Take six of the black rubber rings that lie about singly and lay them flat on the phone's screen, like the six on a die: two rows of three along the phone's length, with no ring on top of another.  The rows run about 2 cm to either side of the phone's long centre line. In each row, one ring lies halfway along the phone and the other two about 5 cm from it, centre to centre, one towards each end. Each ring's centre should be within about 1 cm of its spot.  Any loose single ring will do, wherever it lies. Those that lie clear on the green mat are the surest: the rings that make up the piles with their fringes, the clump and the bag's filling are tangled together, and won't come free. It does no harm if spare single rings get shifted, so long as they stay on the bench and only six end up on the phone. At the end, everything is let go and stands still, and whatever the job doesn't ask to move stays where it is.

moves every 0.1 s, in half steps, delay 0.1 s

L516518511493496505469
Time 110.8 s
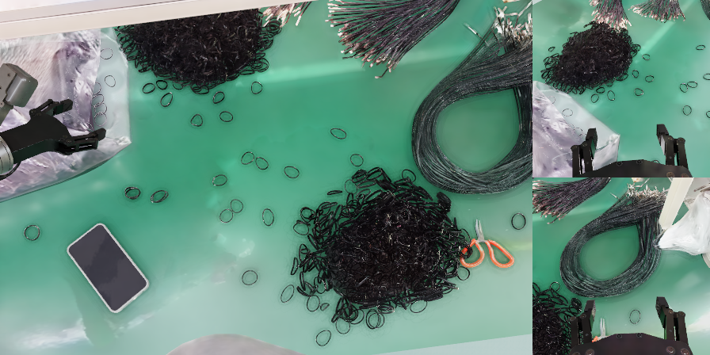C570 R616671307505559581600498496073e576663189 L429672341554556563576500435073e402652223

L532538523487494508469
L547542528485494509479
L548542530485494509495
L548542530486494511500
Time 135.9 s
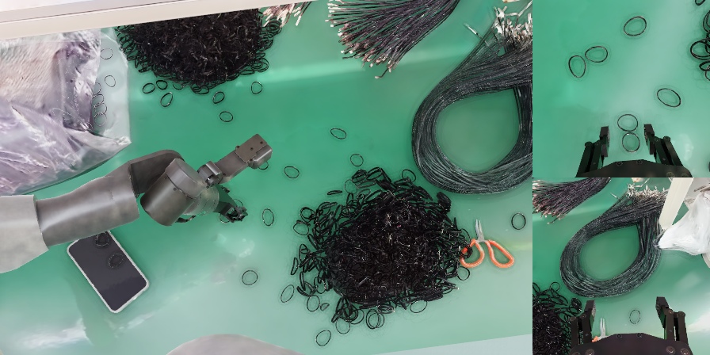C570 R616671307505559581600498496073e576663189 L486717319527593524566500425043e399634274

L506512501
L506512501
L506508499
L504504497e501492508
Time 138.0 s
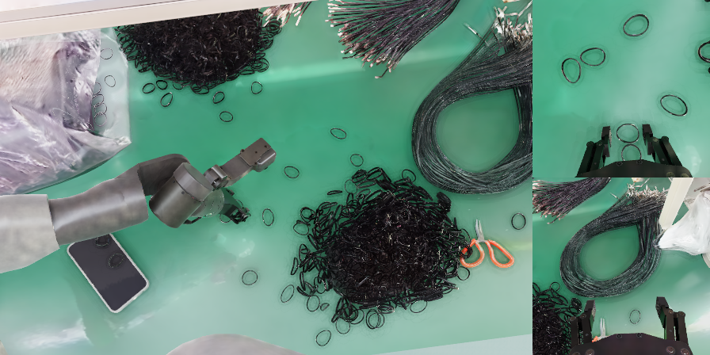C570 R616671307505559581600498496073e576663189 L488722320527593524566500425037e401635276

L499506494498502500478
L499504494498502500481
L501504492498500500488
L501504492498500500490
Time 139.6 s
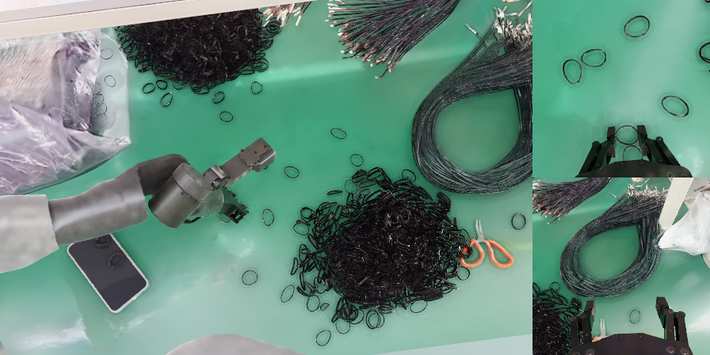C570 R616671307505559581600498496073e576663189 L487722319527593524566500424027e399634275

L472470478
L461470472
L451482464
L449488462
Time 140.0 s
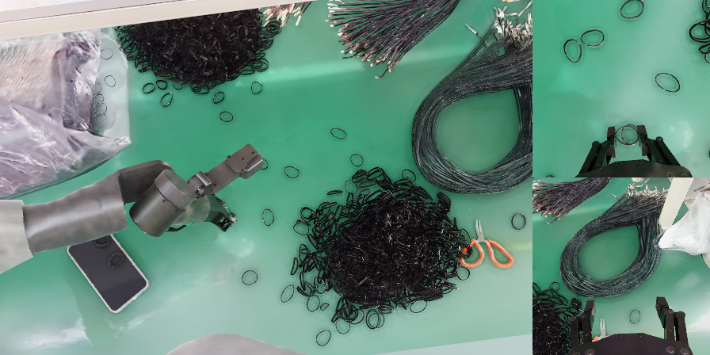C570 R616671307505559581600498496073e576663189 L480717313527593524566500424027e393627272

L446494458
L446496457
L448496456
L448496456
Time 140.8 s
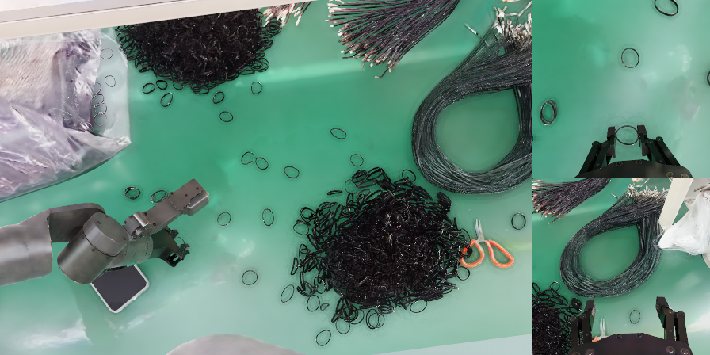C570 R616671307505559581600498496073e576663189 L459715297527593524566500424027e381606262

L448498454
L448498454
L446496457
L446496457
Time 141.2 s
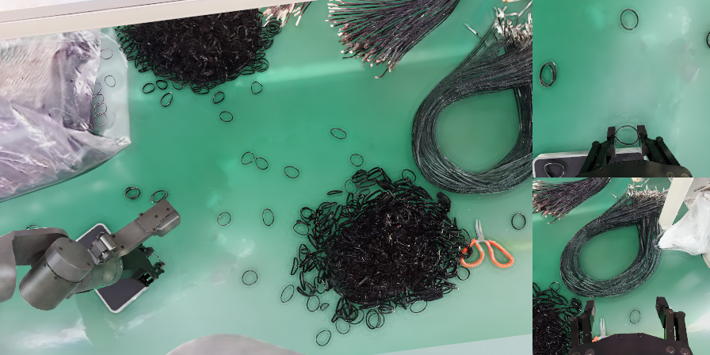C570 R616671307505559581600498496073e576663189 L448715289528593524565500424027e379594258

L446498457
L450498458
L467500471
L476504478
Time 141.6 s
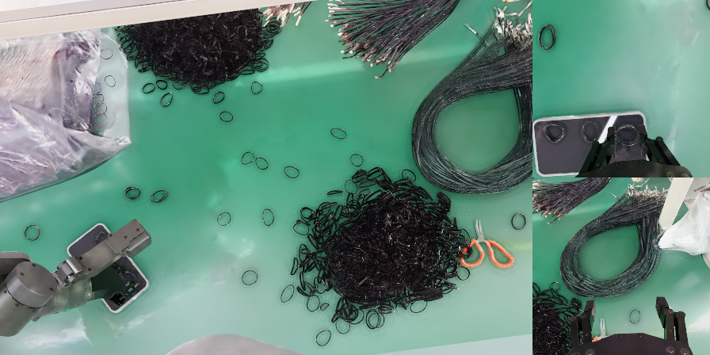C570 R616671307505559581600498496073e576663189 L439714282527593524566500424027e379585256

L479508481e506486509
L474510480e506488511
L479508485
L484506491
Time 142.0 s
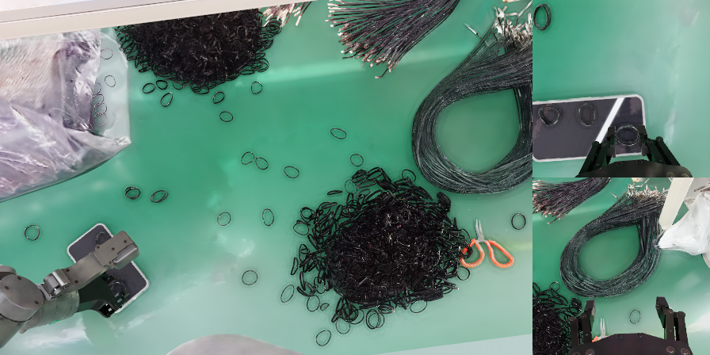C570 R616671307505559581600498496073e576663189 L435716278527593524565500424027e380583257

L491504495
L493506497
L496508499
L497510496
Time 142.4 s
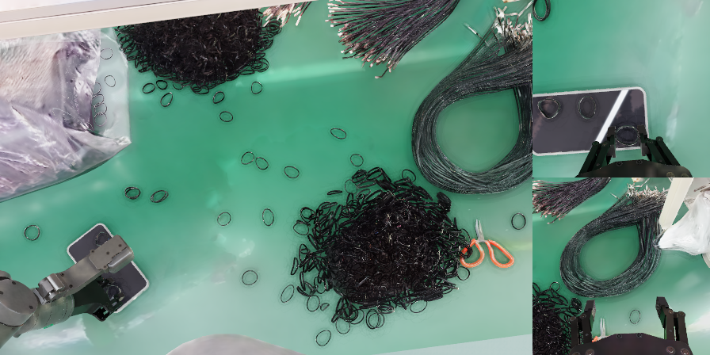C570 R616671307505559581600498496073e576663189 L434717277527593524565500424027e380583257

L497510496
L496510499
L498508498
L500504500500500500514
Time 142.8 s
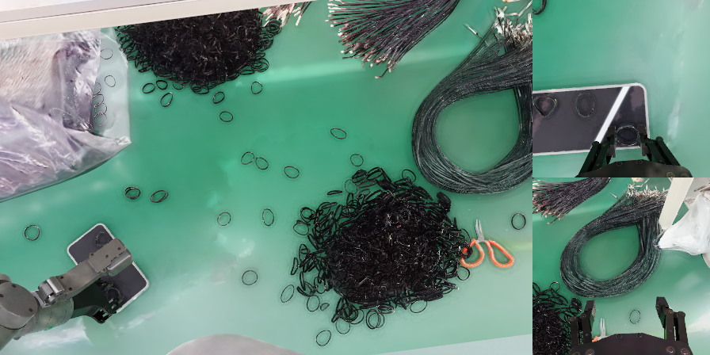C570 R616671307505559581600498496073e576663189 L433719276527593523565500424027e380584258

L500500500500500500509
L500500502500500500506
hold
hold
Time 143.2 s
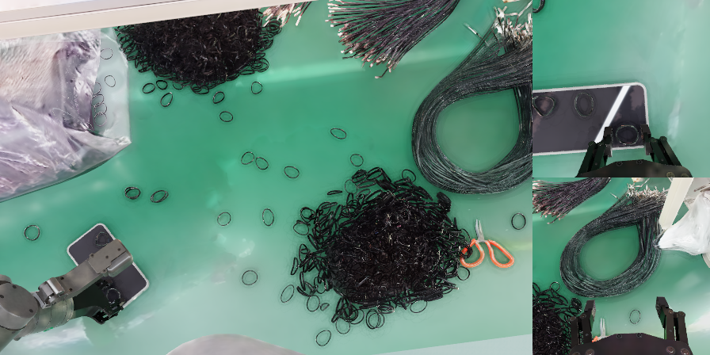C570 R616671307505559581600498496073e576663189 L433719276527593523565500424035e380585258

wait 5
L509488503
L519478503
L542476507498500502508
L561484510495500505508
L579490513495500505506
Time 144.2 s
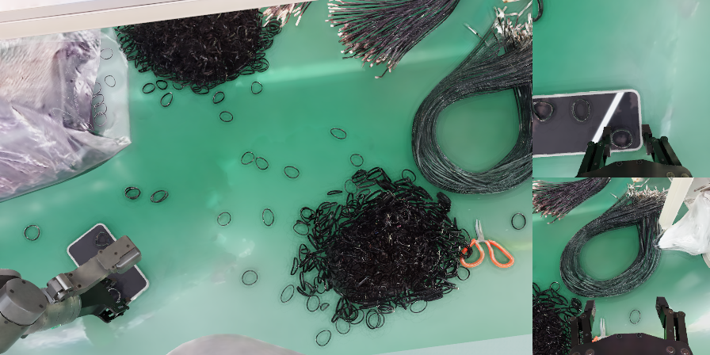C570 R616671307505559581600498496073e576663189 L439716277524595520566500425041e379588258

L580494515497500505500
L582494514497502505500
L579496513495502505500
L582496514496500503500
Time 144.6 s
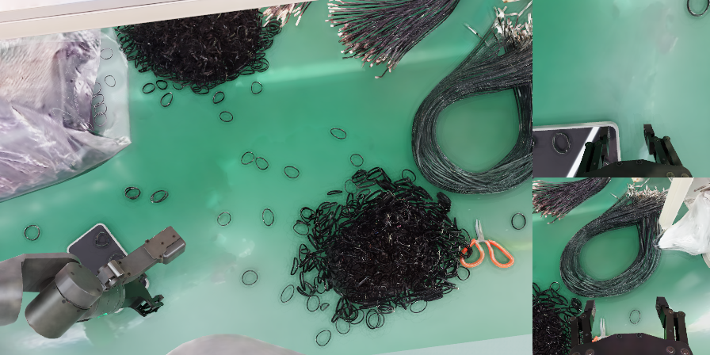C570 R616671307505559581600498496073e576663189 L454716278518597516566500425043e380603260

L580496517497500505500
L578498515495500505500
L580498517497502505500
L576498515497502505500
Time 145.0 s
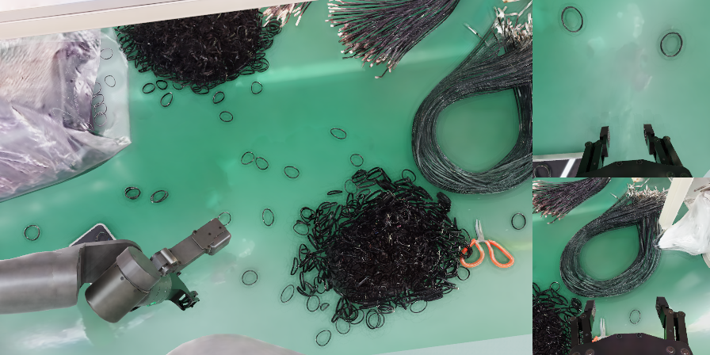C570 R616671307505559581600498496073e576663189 L468716280513598511566500425043e387623264

L578498515495500505500e565594521
L574498516495500505500e572580530
L569498514497500505500
L544500511
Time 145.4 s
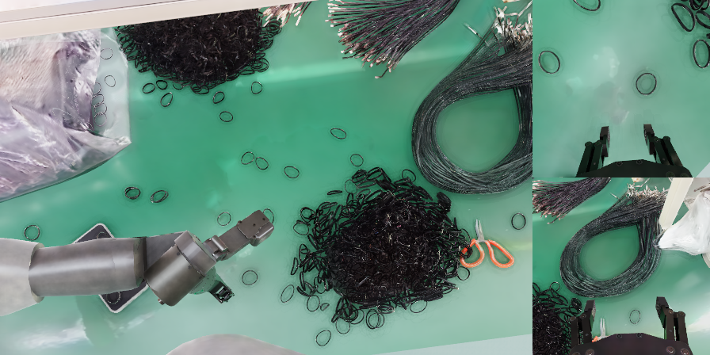C570 R616671307505559581600498496073e576663189 L482716282509599507566499425043e399638270

L536504508498500502500
L531508505497500505500e538498544
L532506507e539490552
L522504510501502504500
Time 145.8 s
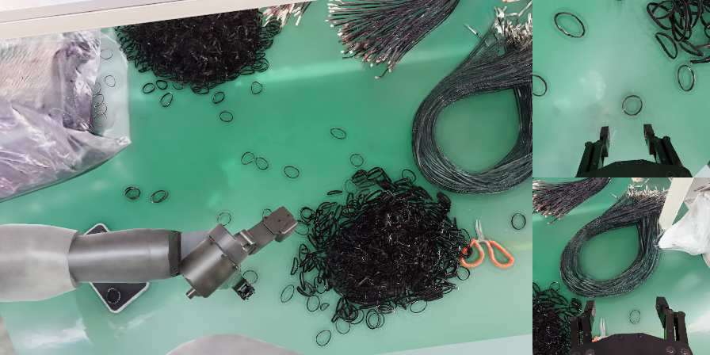C570 R616671307505559581600498496073e576663189 L489717283507600505566499425043e407642275

L517504505
L511504502
L506506501e513480530
L504508501e512472536
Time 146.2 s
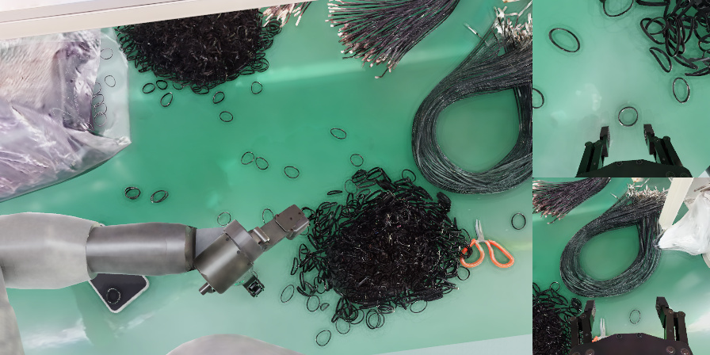C570 R616671307505559581600498496073e576663189 L493718283507600504566499425043e411641280

L501508508
L503510504
L506510501
L504508499e512480524
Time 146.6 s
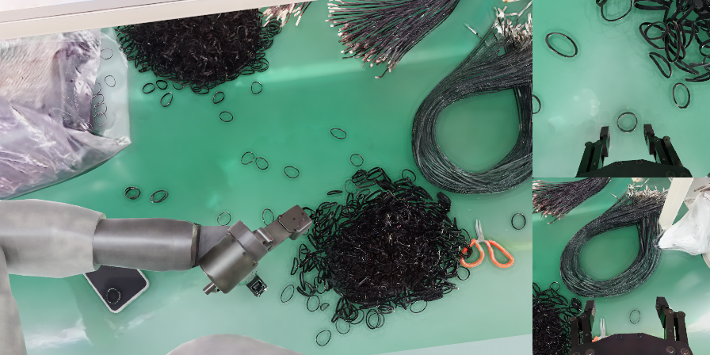C570 R616671307505559581600498496073e576663189 L493719284506600505566500425043e413638284

L500506498e508478523
L497500505
L496502503
hold
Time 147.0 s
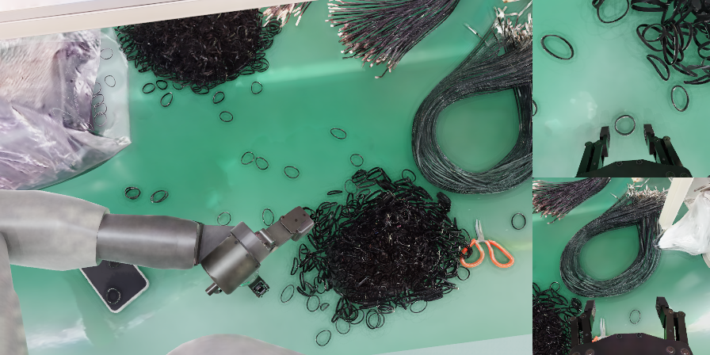C570 R616671307505559581600498496073e576663189 L494720283506600505566500425043e414637286

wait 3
L500506500498500500495
L500510500498500500495
L500512500
L500512498e511488516
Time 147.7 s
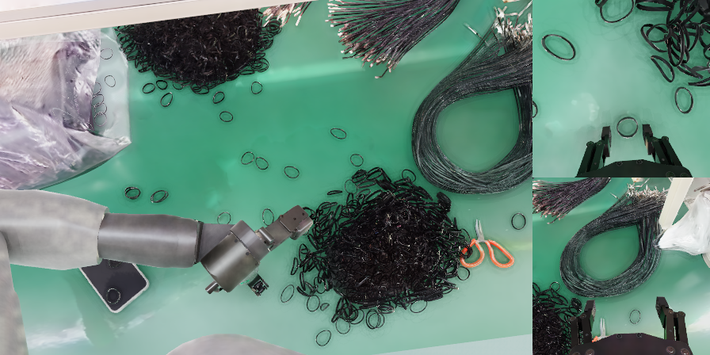C570 R616671307505559581600498496073e576663189 L493721284506600505566500425039e414636287

L499512496e511484518
L500506502
L500504502500500502493
L500506500500500502493
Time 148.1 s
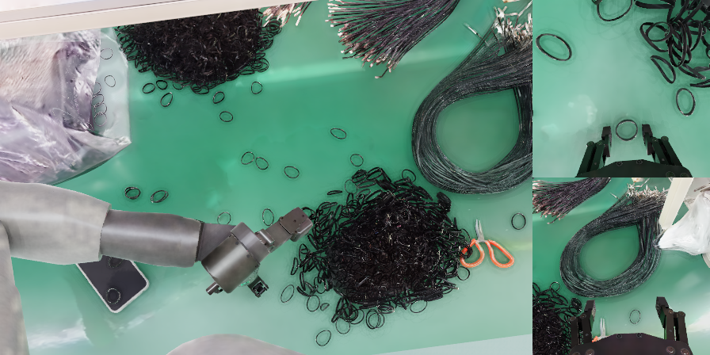C570 R616671307505559581600498496073e576663189 L493723284506600504566500425036e415634288

L500506498500500500478
L499504496498500500481e506492509
L499504494498500500488e506492509
L499504494498500500490
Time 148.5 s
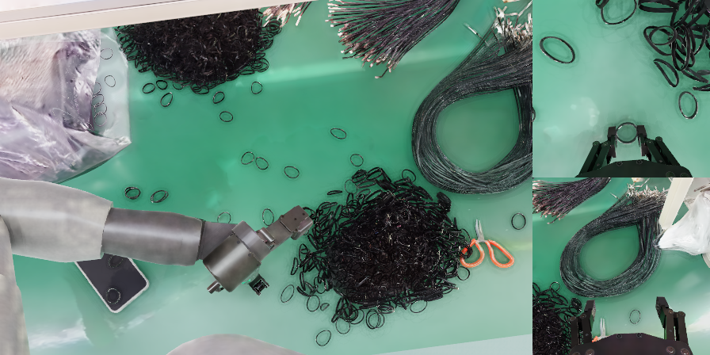C570 R616671307505559581600498496073e576663189 L494723285506600505566500425026e415634289

L499504494498500500490
L499504494498500500490
L499504494
L499504494
L499504494
L499504494
L499504494
L499504494
L499504494
L499504494
L493490493
L485478494
L463470498
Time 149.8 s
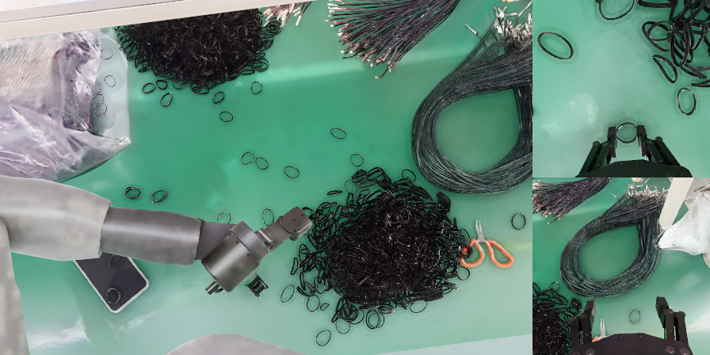C570 R616671307505559581600498496073e576663189 L492721283505600504566499425026e413631289

L445470501
L433480499e440454482
L431488500e439454476
L427492498
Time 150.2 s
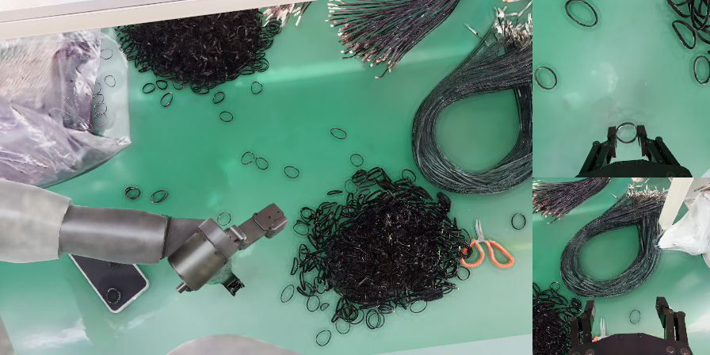C570 R616671307505559581600498496073e576663189 L480717284506600504566499425026e403624285

L426494496
L426496494
L426496492
L426494492
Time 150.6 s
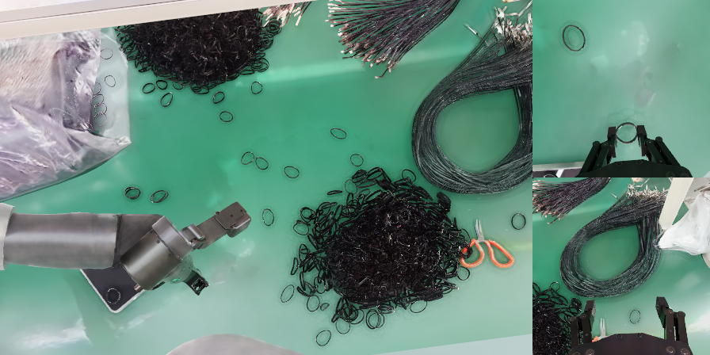C570 R616671307505559581600498496073e576663189 L465716284506600505566500425026e391615277

L424494493
L426496494
L432498493
L454498494
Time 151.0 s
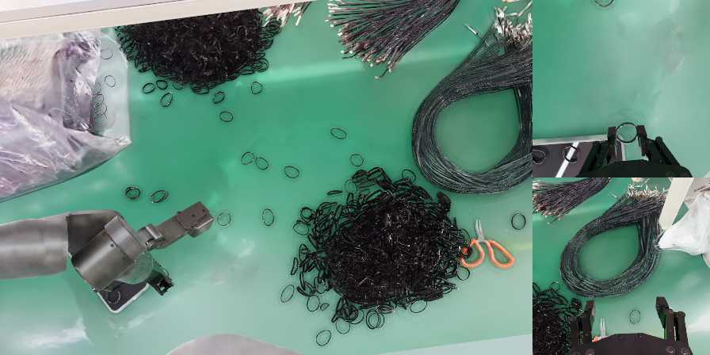C570 R616671307505559581600498496073e576663189 L451715284506600505566500425026e383607268

L464504494
L469508495
L467510496
L473508496
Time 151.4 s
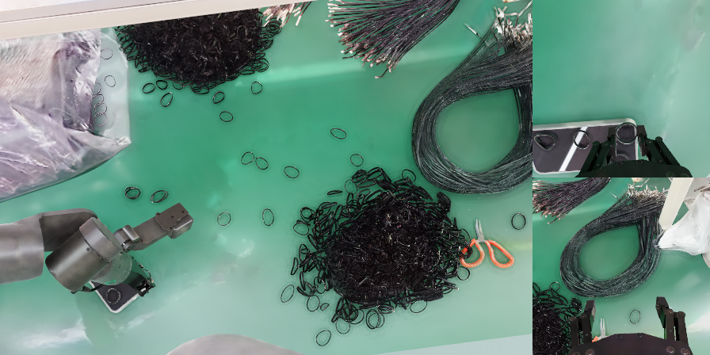C570 R616671307505559581600498496073e576663189 L445716283506600504566500425026e381603263

L477506496
L485504496
L491508497
L494510499
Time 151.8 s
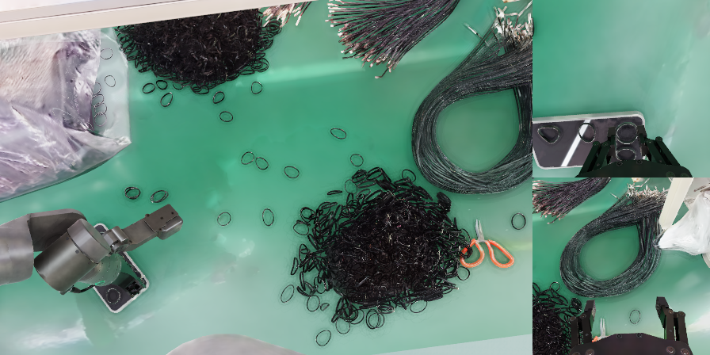C570 R616671307505559581600498496073e576663189 L442717283505600504566500425026e380601262

L493512497
L495512497
L495512497
L497508496
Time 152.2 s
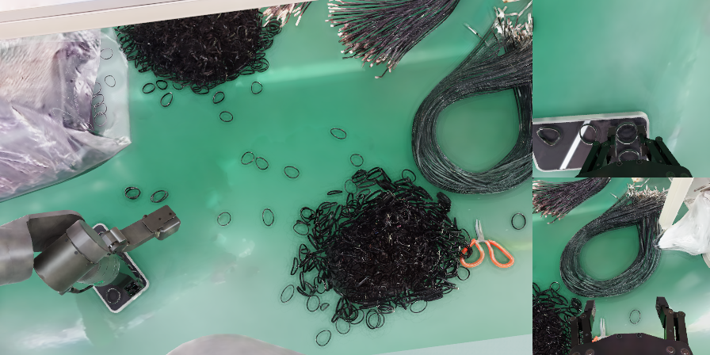C570 R616671307505559581600498496073e576663189 L440719283505600504566500425026e380601262

L497504496500500500514
L499502496500500500509
L499502496500500500506
hold
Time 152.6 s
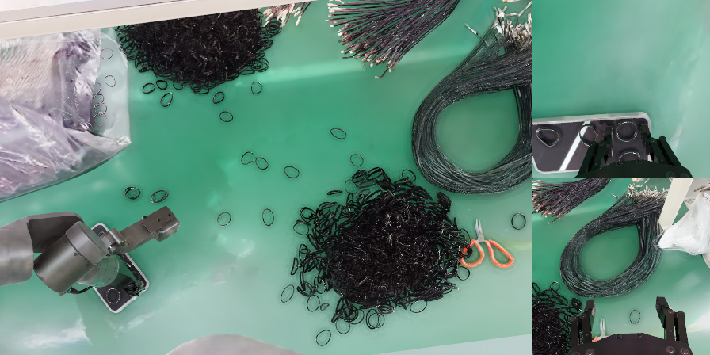C570 R616671307505559581600498496073e576663189 L440720283506600505566500425034e380601262

hold
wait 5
L507488505
L516478511
L536476530502500500507
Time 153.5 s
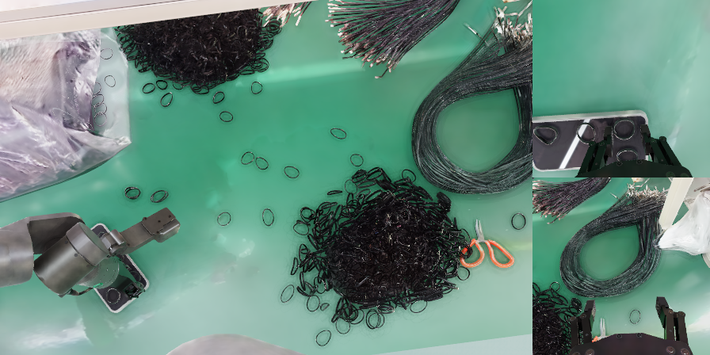C570 R616671307505559581600498496073e576663189 L441718283505600504566500425034e381602263

L552482542504502497507
L561490548503502495505
L559496547504500497500
L557498549506500497500
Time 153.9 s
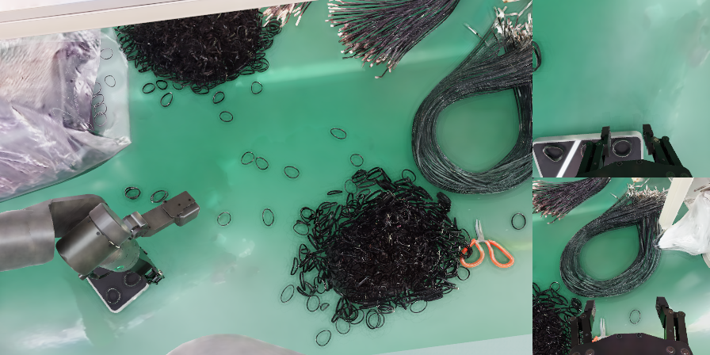C570 R616671307505559581600498496073e576663189 L451716291506600505566500425040e384607269

L559498547
L557498547503502495500
L559498547503502495500
L556498545
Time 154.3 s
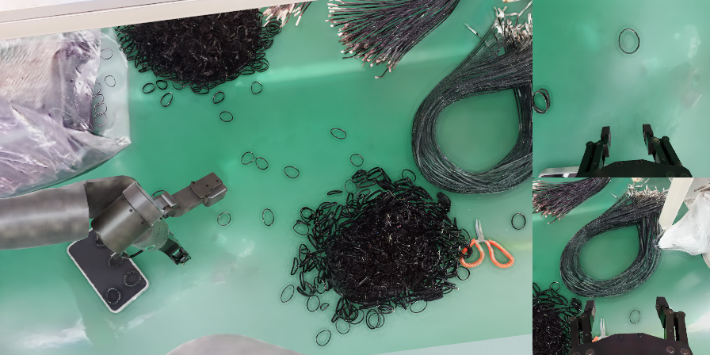C570 R616671307505559581600498496073e576663189 L462716299508599507566499425040e390613277

L561498546504500497500
L559498549505500495500
L554498542
L535498528
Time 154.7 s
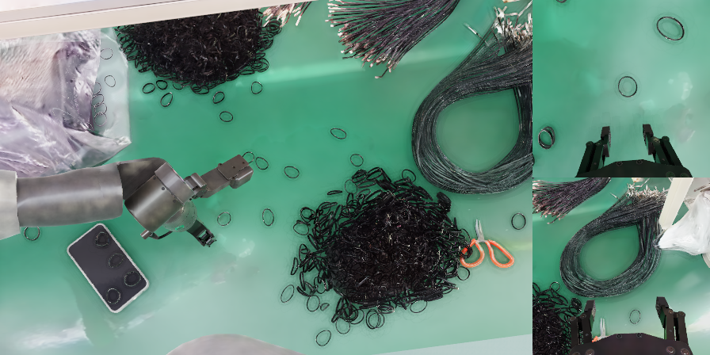C570 R616671307505559581600498496073e576663189 L473716307510599508566500425040e397617283

L528500524
L526504524502500498500
L528504524
L523502518
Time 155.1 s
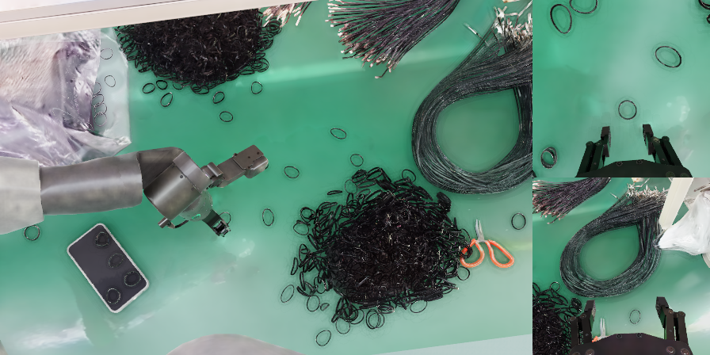C570 R616671307505559581600498496073e576663189 L478717311511599509566500425040e402620287

L519500515
L512500510
L507502507
L507506507
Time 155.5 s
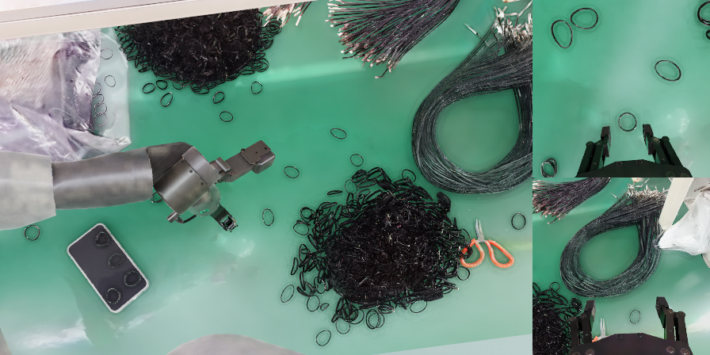C570 R616671307505559581600498496073e576663189 L481718312511599509566500425040e404621288

L507508507
L509508505
L509510503
L506508501
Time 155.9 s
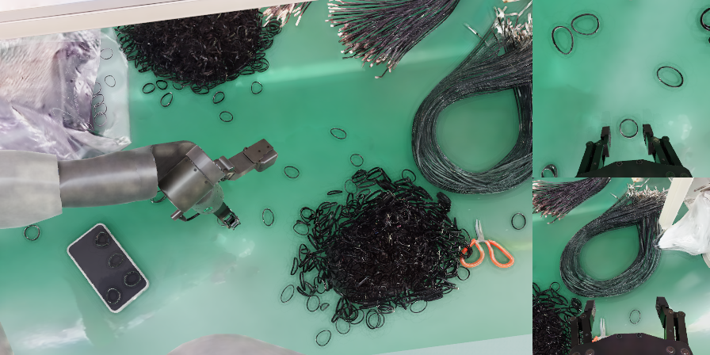C570 R616671307505559581600498496073e576663189 L482719314511599510566500425040e405622289

L502504500
Le503492506
Le503492506
hold
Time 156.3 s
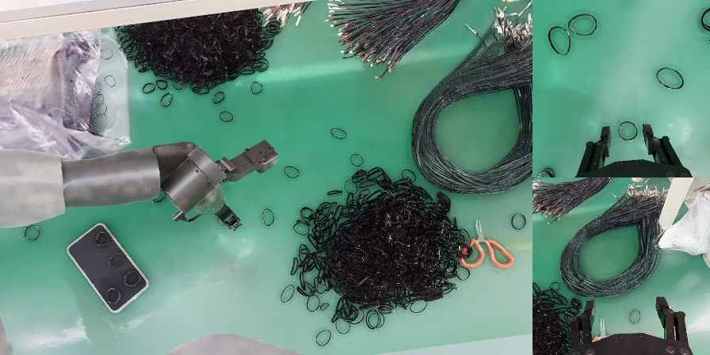C570 R616671307505559581600498496073e576663189 L482720314511599510566500425040e406622289

L502498502
hold
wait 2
L497504494
L494506491
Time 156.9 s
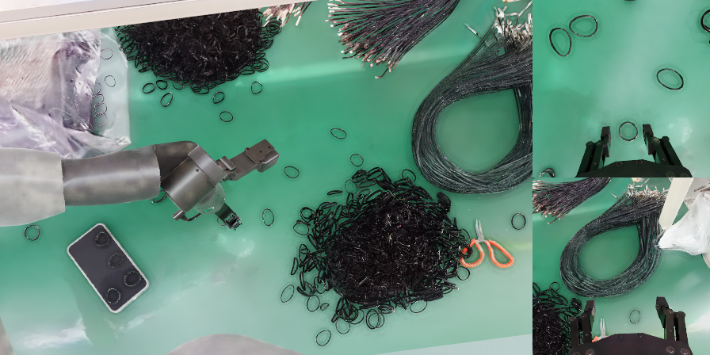C570 R616671307505559581600498496073e576663189 L482720314512599510566500425040e406621290

L494506489
L495508493502500500495
L497512496502500500495
L497514496
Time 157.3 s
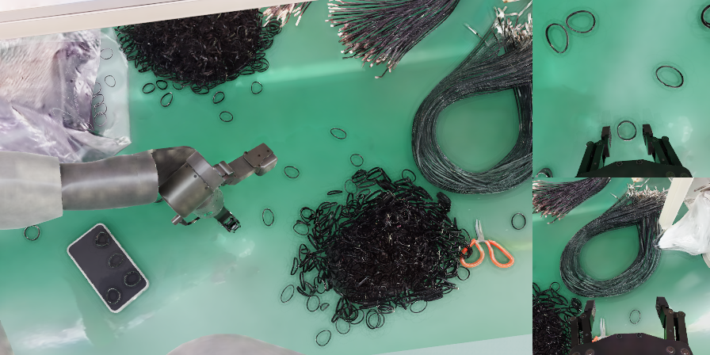C570 R616671307505559581600498496073e576663189 L482721312512599510566500425037e405622289

L498510498
L500508500500500500493
L500506500500500500494
L500504498500500500479
